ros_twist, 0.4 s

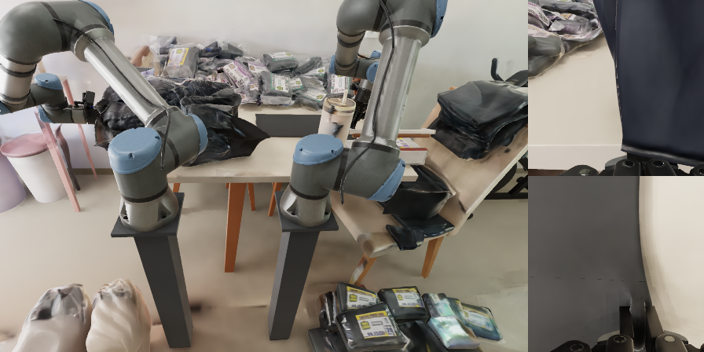R 556 -581 31, 0 10 -99, 0 -99 -10, 9. L 574 419 35, 25 -96 -13, -96 -23 -15, 1. Camera -574 0 574, 79 -12 -60, -10 -99 7

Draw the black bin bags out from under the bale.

right_twist: {linear: {x: 0.000, y: -0.058, z: -0.006}, angular: {x: 0.00, y: 0.00, z: 0.00}}
right_gripper: {position: 0.000}
left_twist: {linear: {x: 0.000, y: 0.000, z: 0.000}, angular: {x: 0.00, y: 0.00, z: 0.00}}
left_gripper: {position: 0.000}
